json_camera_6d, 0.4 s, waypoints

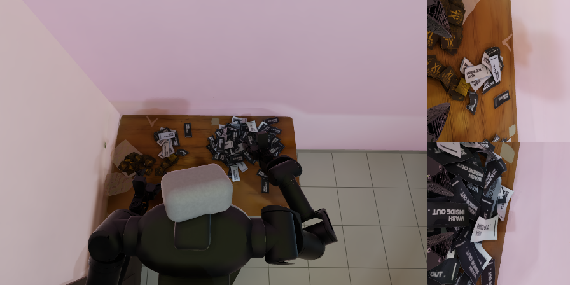R 199 -12 1285, -14 -42 90, 98 -19 7, 55. L -280 129 1167, 11 -60 79, 99 13 -4, 92. Camera 1268, 1 -31 -95
{"right": {"position": [0.199, -0.012, 1.285], "rotation": [-0.140, -0.888, -0.438, 0.980, -0.188, 0.068], "gripper": 0.055}, "left": {"position": [-0.280, 0.129, 1.167], "rotation": [0.079, -0.790, -0.608, 0.990, 0.131, -0.042], "gripper": 0.092}}

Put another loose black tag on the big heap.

{"right": {"position": [0.206, -0.012, 1.256], "rotation": [-0.174, -0.880, -0.442, 0.969, -0.233, 0.083], "gripper": 0.056}, "left": {"position": [-0.280, 0.129, 1.167], "rotation": [0.079, -0.790, -0.608, 0.990, 0.131, -0.042], "gripper": 0.092}}
